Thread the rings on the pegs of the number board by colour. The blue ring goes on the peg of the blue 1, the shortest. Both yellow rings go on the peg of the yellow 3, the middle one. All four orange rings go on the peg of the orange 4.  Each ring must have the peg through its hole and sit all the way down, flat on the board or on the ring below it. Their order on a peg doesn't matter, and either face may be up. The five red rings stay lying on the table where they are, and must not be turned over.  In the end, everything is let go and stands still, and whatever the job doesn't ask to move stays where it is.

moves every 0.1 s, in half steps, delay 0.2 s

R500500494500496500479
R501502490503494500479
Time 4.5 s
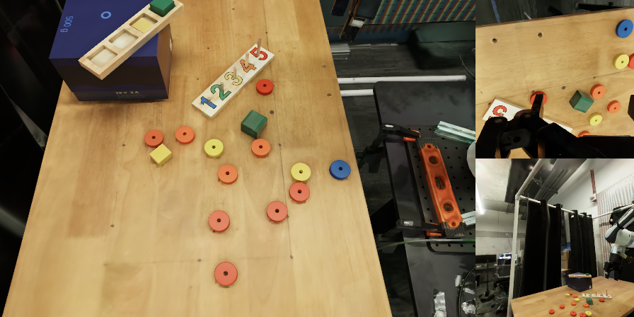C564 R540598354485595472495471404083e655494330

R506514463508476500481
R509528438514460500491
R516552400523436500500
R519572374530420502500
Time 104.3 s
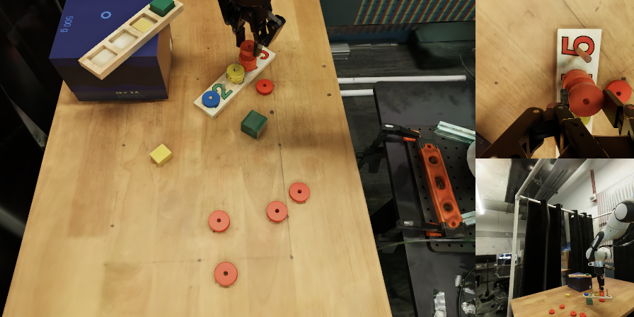C564 R505625373501600499577499437036e601503332

hold
R503496500
R503494500
R503494500
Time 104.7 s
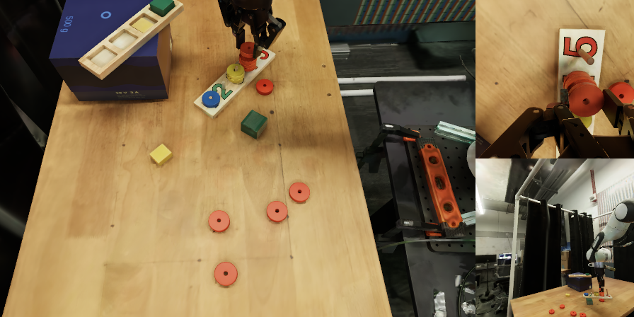C564 R505626373500600500578500437036e601503332

R503494500
R503496497
hold
hold
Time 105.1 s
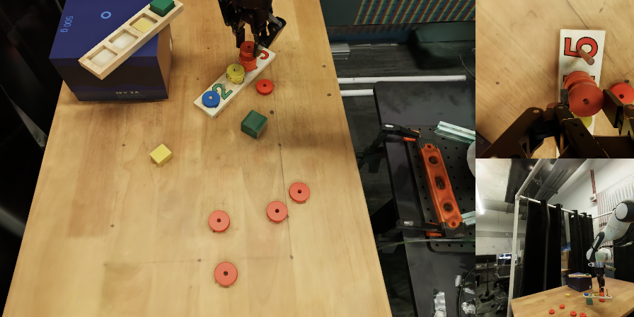C564 R505626374500600500578500438036e601503332

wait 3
R499502501
hold
hold
R499504501
R499504501
R499504501
R499506501
R499506501
R499506501
R497506503
R497506503
R496506501
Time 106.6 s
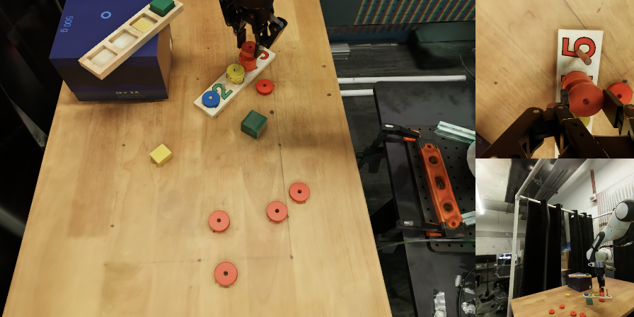C564 R505626373500600500578500438036e601503332

R496504501
R493504501
R493506501
R494508500
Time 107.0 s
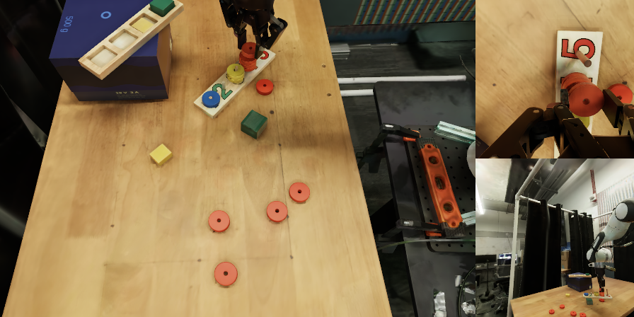C564 R506627373500600500578500438036e601503332

R494508500
R494506500
R493506499
R492506497
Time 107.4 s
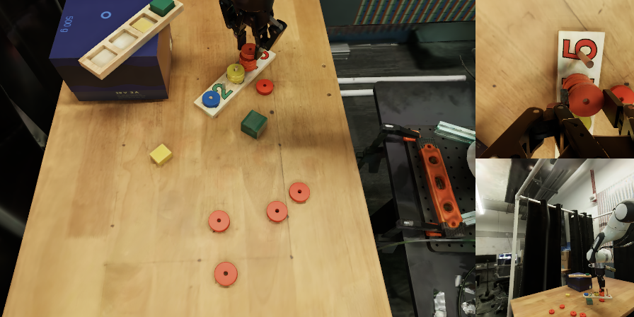C564 R506628374500600500578500438036e600503332

R492504497
R492502497
R492500497
R493498499
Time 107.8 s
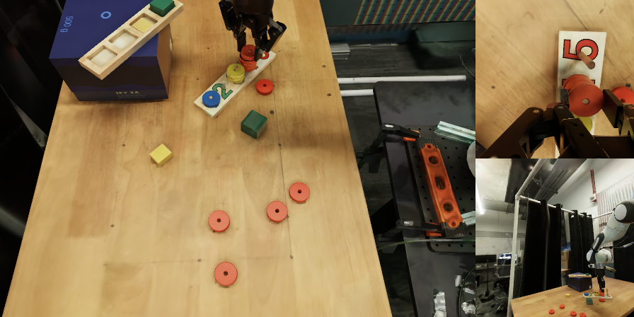C564 R506629374501600501578500438036e600504332

R494498497
R494500497
R496500499
hold
hold
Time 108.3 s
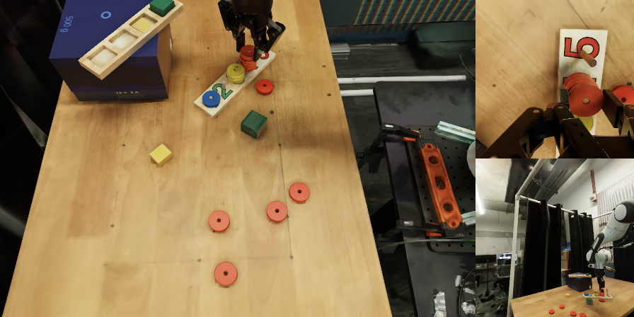C564 R505629373500600500578500438036e600504332

hold
hold
R500500500499500499526
R500500500499500499526
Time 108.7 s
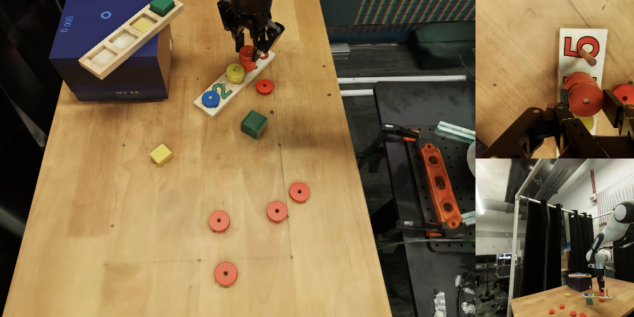C564 R505629373500600500578500437036e599504332

R500500500499500499526
R503500500499500499520
R504498499499500499512
R504498499
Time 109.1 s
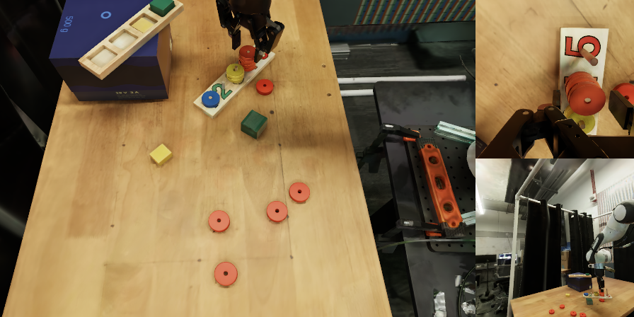C564 R504629373500600500578500437054e599504333

R504498499
R504498499
hold
hold
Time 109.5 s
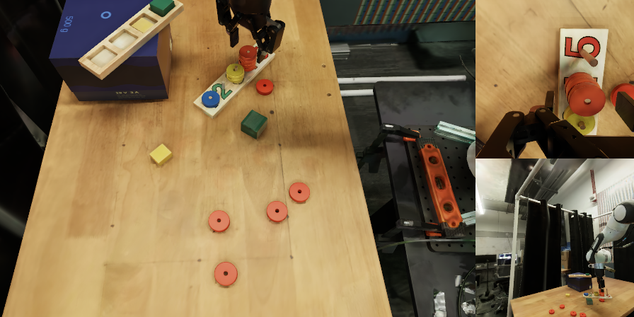C564 R504629374500600500578500437063e599504333

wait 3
R503492497
R506486497
R507470496
R507456496
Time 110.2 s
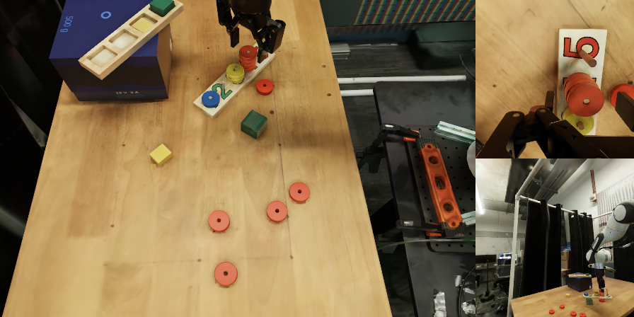C564 R505629373501600499578499437063e599504333

R506444497
R506438500
R503448503
R503460506
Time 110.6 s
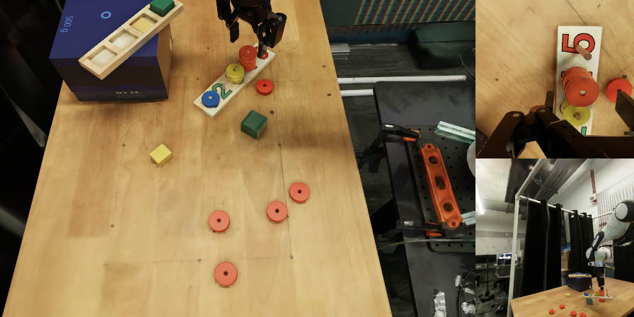C564 R504624373500600498578499437063e601503332

R506476509
R508488509506500497500
R508494509506500497500
R508496509506500497500
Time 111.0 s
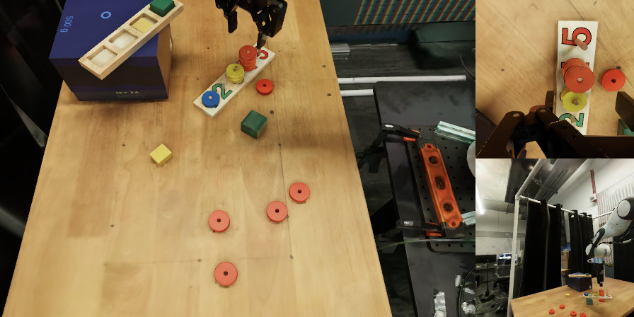C564 R503618372499600497578499437063e604502332

R508496509507502499500
R508496509507502499500
R506496506
R506496503
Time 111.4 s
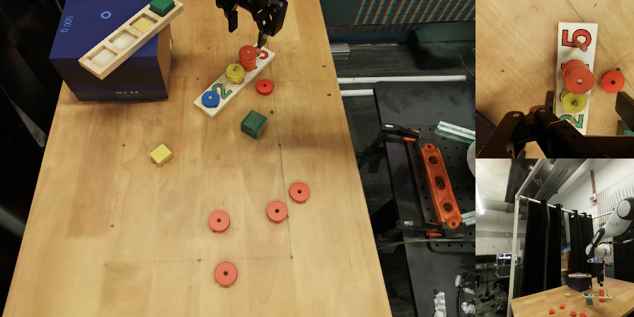C564 R504618373500600498578499438063e604501332

R504498499
R504500499
R504502496
R504502496
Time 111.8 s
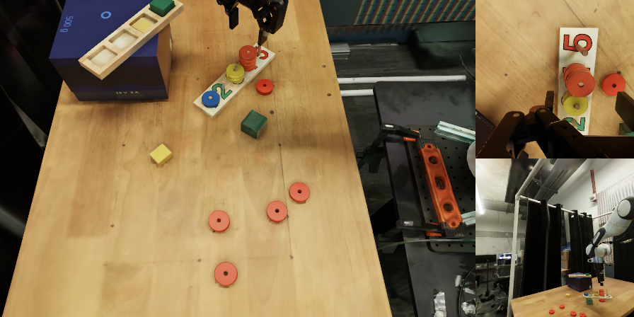C564 R504617374501600500578500437063e604501332

R503502497
hold
hold
hold
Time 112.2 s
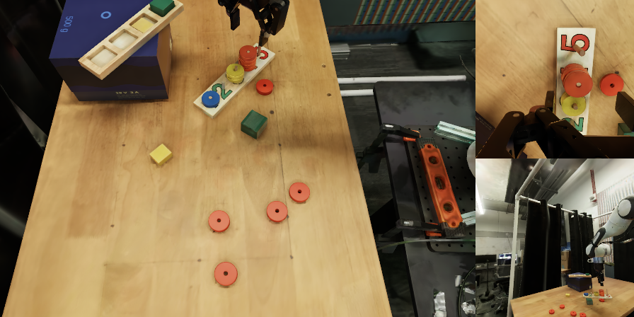C564 R505617373501600500578499437063e605501332

hold
hold
hold
hold
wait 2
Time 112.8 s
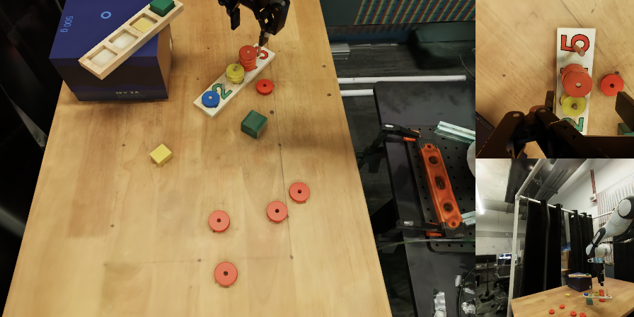C564 R505617373500600500577500437063e605501332

hold
hold
hold
hold
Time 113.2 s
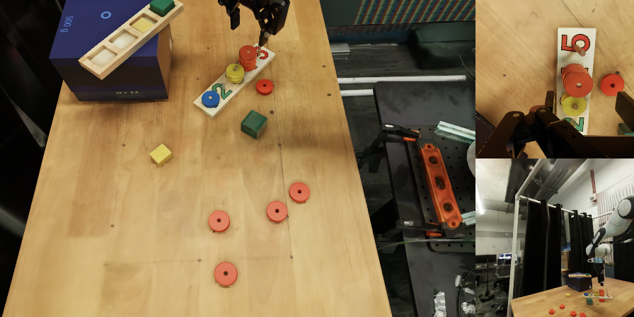C564 R505617373500600500577500437063e605501332

hold
hold
hold
hold
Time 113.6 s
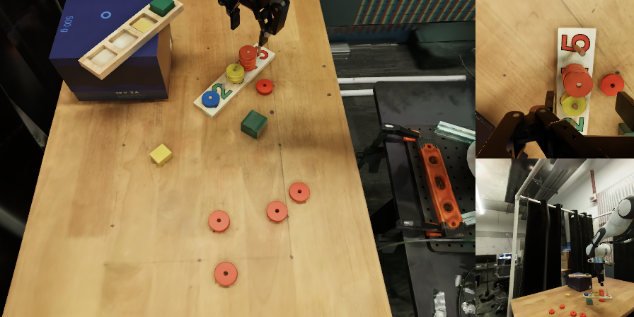C564 R505617373500600500577500437063e605501332

done
